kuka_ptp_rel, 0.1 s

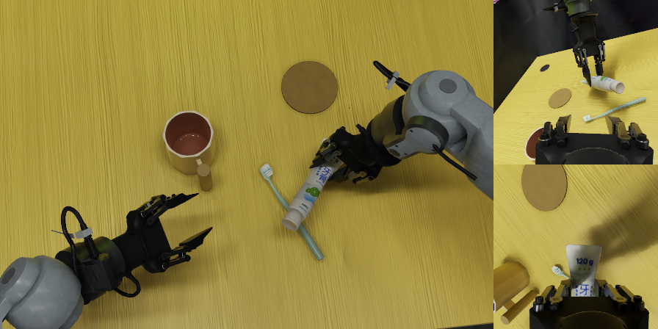R joints -10 39 -40 88 166 -19 59, 474 -129 80, 5 44 -90, -60 -70 -37, 35. L joints 60 -34 -3 -120 -7 18 33, 400 72 192, 44 -71 -55, -89 -26 -38, 55. Camera 114 36 1345, 29 -3 -96, -12 -99 0

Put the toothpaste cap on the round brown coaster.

R: PTP_REL {A1 -5.46, A2 0.58, A3 6.86, A4 -0.15, A5 0.11, A6 -0.17, A7 0.83}
R: GRIP(0.0)
L: PTP_REL {A1 -3.20, A2 -1.23, A3 1.72, A4 2.66, A5 0.85, A6 -3.62, A7 3.42}
L: GRIP(54.2)
